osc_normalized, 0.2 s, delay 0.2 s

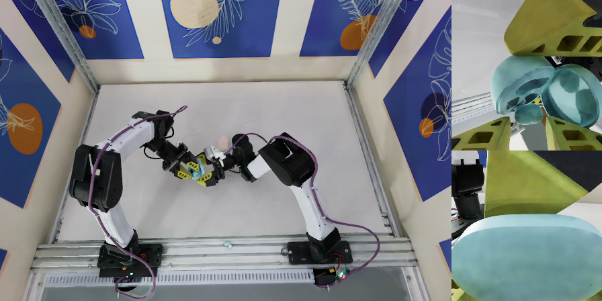R 259 97 85, -34 94 -3, 94 34 -2, 58. L 243 102 127, -31 -67 -68, 48 -72 49, 24. Camera -179 -9 961, 52 0 -86, -2 -100 -1

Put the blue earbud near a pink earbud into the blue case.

[0.000, 0.000, 0.000, 0.000, 0.000, 0.000, 0.61, 0.004, 0.007, 0.014, -0.002, 0.000, 0.001, 0.26]
